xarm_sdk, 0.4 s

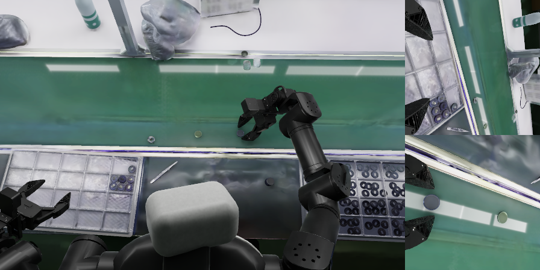R 517 -160 12, -13 49 -86, 97 26 0, 45. L 263 440 163, 74 -32 -59, -40 -92 0, 92. Camera 15 -37 1245, 37 2 -93, 2 -100 -1
right.set_servo_cartesian([516.6, -160.4, 12.0, 179.8, -30.2, 105.1])
right.set_gripper_position(415)
left.set_servo_cartesian([263.4, 439.9, 162.8, 179.6, -54.1, -23.1])
left.set_gripper_position(850)

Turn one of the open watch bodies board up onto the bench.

right.set_servo_cartesian([517.0, -159.5, 11.5, 179.9, -30.1, 105.2])
right.set_gripper_position(388)
left.set_gripper_position(812)
